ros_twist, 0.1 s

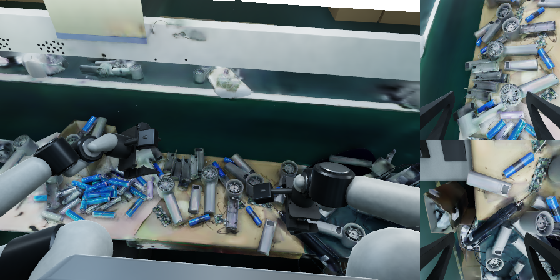R 311 -187 146, 2 -1 -100, 100 -1 2, 88. L 426 177 193, 36 -65 -67, -92 -12 -37, 89. Camera -24 10 758, 68 3 -73, 8 -100 3

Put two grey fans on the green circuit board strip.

right_twist: {linear: {x: 0.000, y: 0.000, z: 0.000}, angular: {x: 0.00, y: 0.00, z: 0.00}}
right_gripper: {position: 0.088}
left_twist: {linear: {x: 0.001, y: -0.003, z: -0.129}, angular: {x: -0.10, y: 0.44, z: 0.61}}
left_gripper: {position: 0.089}
